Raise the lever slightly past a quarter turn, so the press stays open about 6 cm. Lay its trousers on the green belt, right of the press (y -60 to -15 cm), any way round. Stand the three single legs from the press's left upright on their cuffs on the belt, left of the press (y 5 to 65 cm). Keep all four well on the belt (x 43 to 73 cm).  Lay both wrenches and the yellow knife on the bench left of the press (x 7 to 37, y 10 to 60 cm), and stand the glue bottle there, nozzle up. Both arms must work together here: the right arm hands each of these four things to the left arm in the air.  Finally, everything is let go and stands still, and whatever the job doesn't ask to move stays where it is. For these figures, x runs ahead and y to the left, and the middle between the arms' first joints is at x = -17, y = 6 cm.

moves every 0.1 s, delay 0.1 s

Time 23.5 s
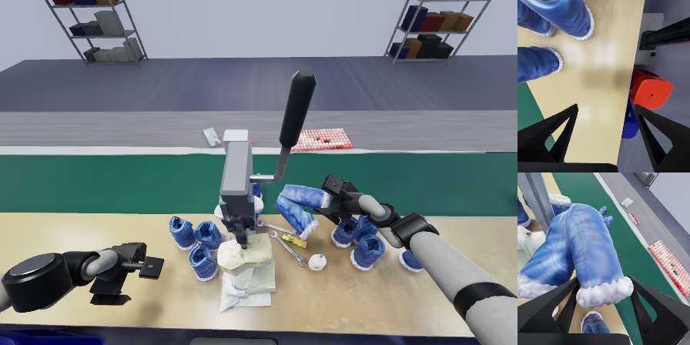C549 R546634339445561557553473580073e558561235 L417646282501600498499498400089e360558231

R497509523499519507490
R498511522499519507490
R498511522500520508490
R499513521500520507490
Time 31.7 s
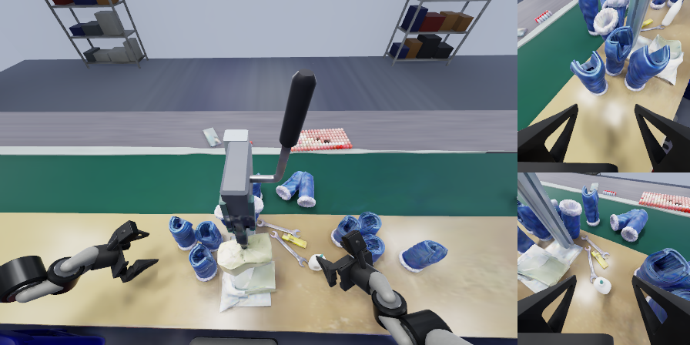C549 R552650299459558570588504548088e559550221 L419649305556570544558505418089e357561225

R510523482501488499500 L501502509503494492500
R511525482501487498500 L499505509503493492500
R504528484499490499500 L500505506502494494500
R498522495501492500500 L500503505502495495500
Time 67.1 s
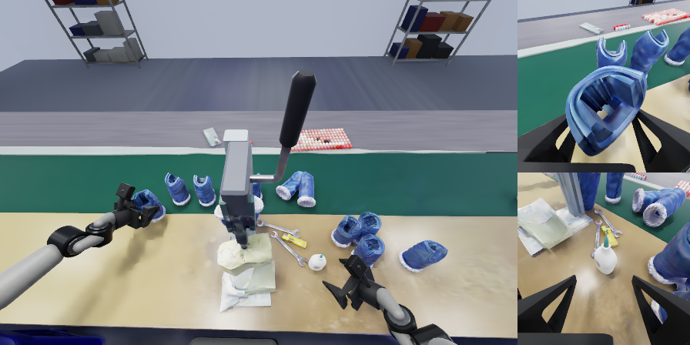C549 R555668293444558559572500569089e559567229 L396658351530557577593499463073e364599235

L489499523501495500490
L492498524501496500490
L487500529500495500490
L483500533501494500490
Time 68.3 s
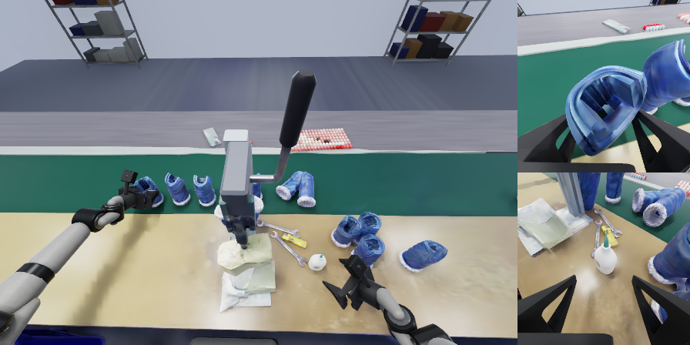C549 R555668293444558559572500569089e559567229 L387667370520557580597499476073e381604251

L499501505
L499500505501499500490
L498501505
L498502504
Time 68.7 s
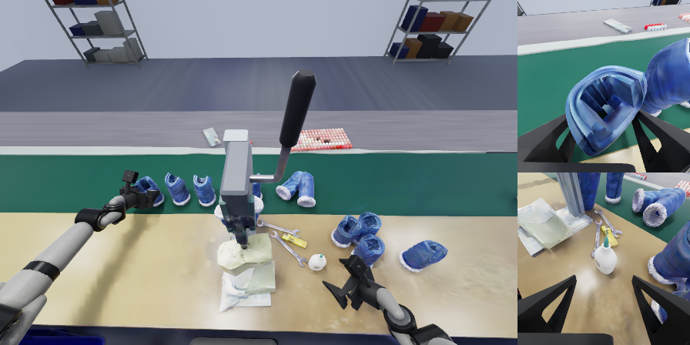C549 R555668293444558559572500569089e559567229 L386667371520557580597499477073e382604253

L499502502
L499502500
hold
hold
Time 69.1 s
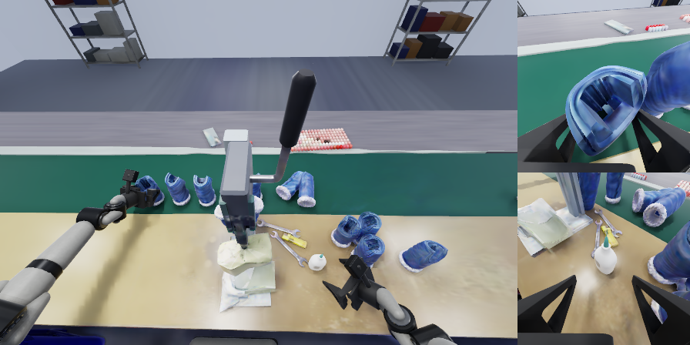C549 R555668293444558559572500569089e559567229 L386667372520556580597499476073e383604253

hold
hold
R497503503500500500483
R495507506500500500483
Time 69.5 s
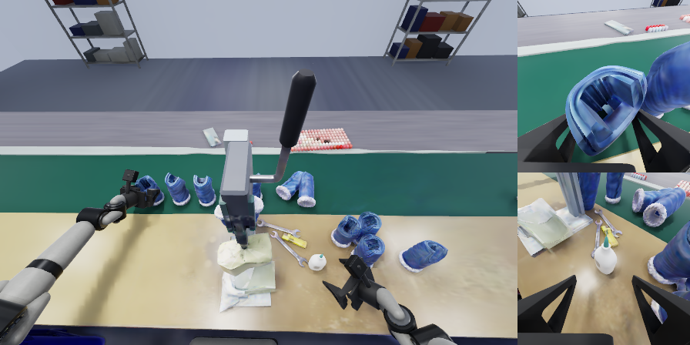C549 R555668293444558559572500569082e559568230 L386667372520556580597500477073e383604253

R490512511500500501490
R488514514
R491511510
R493510508
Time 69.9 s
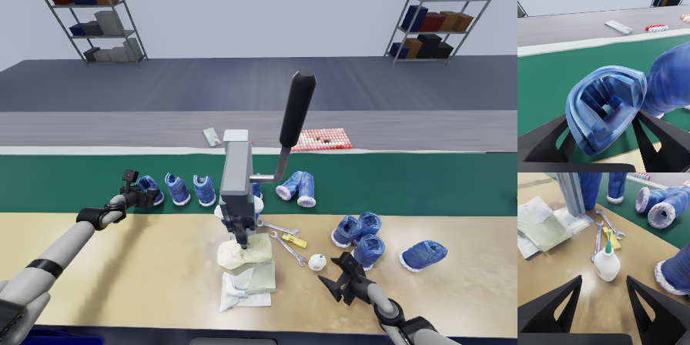C549 R550673297441557558571501571071e557572232 L386667372520556580597500477073e383604253

R496509509
R496508510
R494507508
R497506506
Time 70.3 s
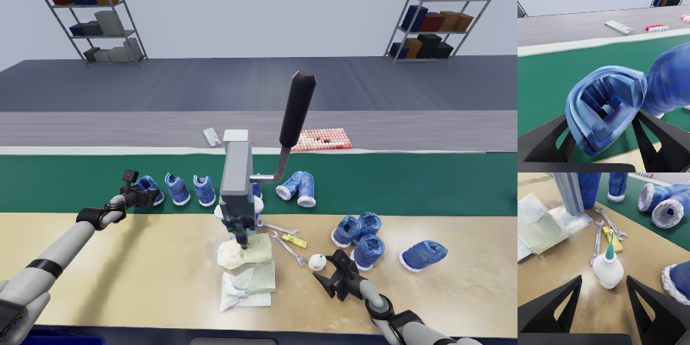C549 R548676300442557558571500571071e556575235 L386667372520556580597500477073e383604253

R499506506
R498505507
R498505507
R498504505
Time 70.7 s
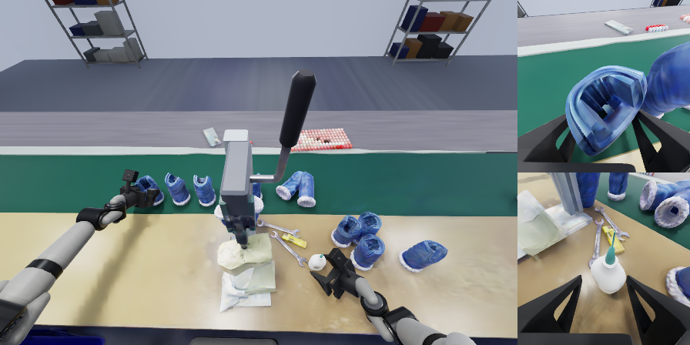C549 R546677301442557558571500571071e556576236 L386667372520556580597500477073e383604253

R501503503
R502501502
R502501502
R502500502
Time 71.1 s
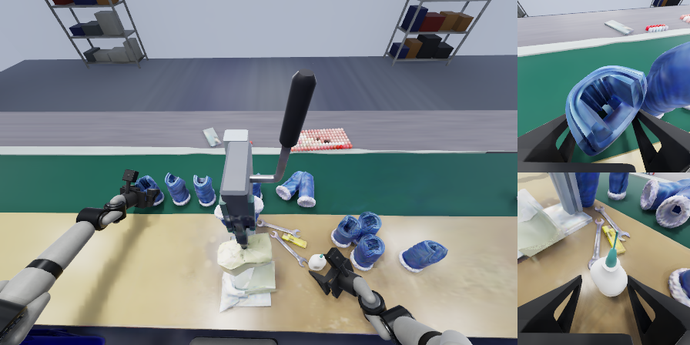C549 R546678302442557558571500570071e555577236 L386667372520556580597500477073e383604253

R502500502
R502500502
hold
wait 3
R500500500500500500460 L500500500500500500518
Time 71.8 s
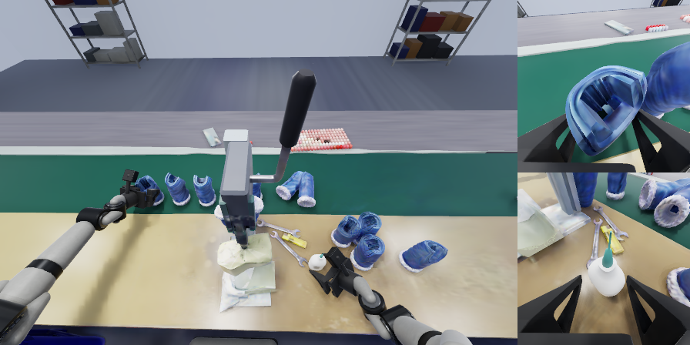C549 R547678302442557559571500570071e555577236 L386667372520556580597500477073e383604253

R500500500500500500460 L500500500500500500518
R500500500500500500460 L500500500500500500517
R500500500500500500460
R500500500500500500460
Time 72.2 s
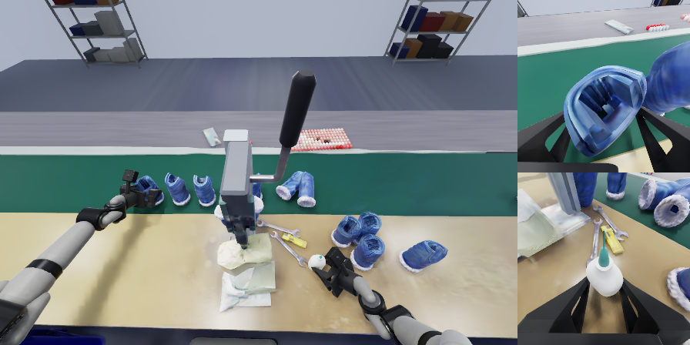C549 R547678302443557559571500570044e555577236 L386667372519556580597500477089e383604253

R500500500500500500460
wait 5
R500496500 L499496494
R500493500 L498492488
R502488498 L493486478
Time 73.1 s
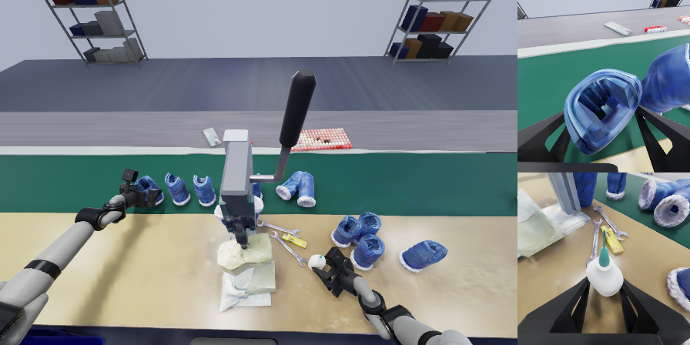C549 R547678302443557559572501570044e555576236 L387664371520555581597500476089e380604251

R502482498 L489487469
R503487498 L490494476
R502484496 L490493475
R500479492 L494487470
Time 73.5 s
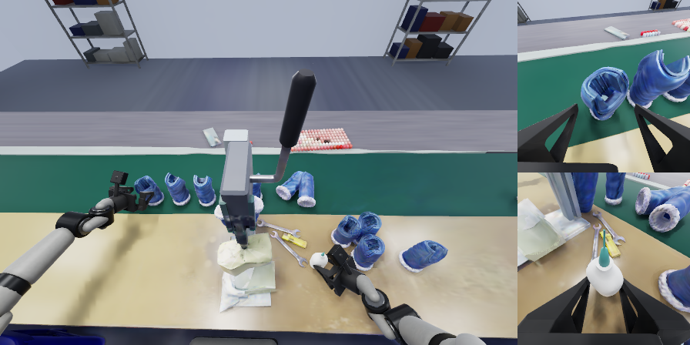C549 R547673302443557559572501569044e557571234 L384659362520555581597500476089e370601241

R496476485500496499490 L500487464499503500500
R494479481501493499490 L503493463499506501500
R492487482500494499490 L506499471499506500500
R490491483500494500490 L510501473499507500500
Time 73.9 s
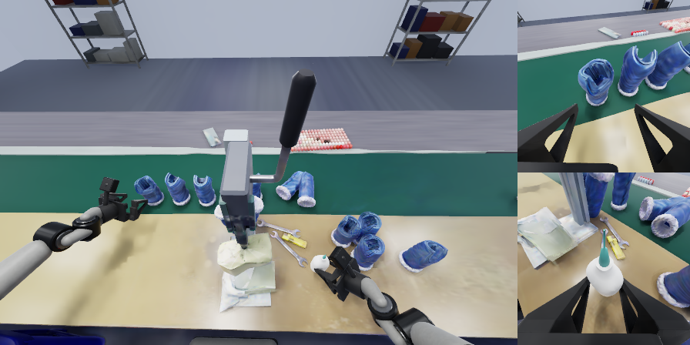C549 R545666296440558555569501573044e558564230 L386654350525555580595500470089e361596232

R488492482501493500490 L518501471499510499500
R488493479501493500490 L525501467499512499500
R492496484500495500490 L515502476499508499500
R492495485501495500490 L515502477499509499500
